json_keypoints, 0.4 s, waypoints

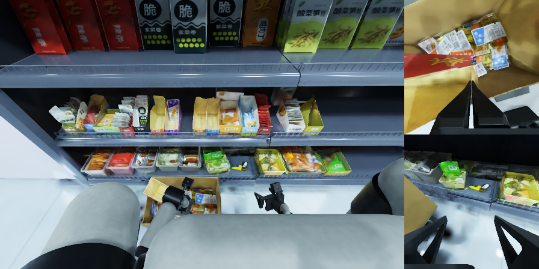R 421 -254 -187, 81 30 -50, 31 -95 -6, 90. L 325 156 -119, 21 -7 -97, -35 -94 -1, 1. Base. Camera 66 62 625, 70 1 -72, 1 -100 -1
{"right": {"points": [323.7, -290.7, -127.0, 404.0, -202.4, -183.2, 438.4, -306.1, -190.2]}, "left": {"points": [299.7, 165.2, -1.7, 321.4, 146.4, -118.7, 328.8, 166.4, -118.6]}, "base": [0.0, 0.0, 0.000]}

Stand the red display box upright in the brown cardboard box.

{"right": {"points": [323.6, -290.8, -126.9, 404.0, -202.7, -183.2, 438.4, -306.3, -190.0]}, "left": {"points": [298.0, 172.8, -50.4, 308.6, 146.7, -167.4, 313.7, 166.0, -169.5]}}
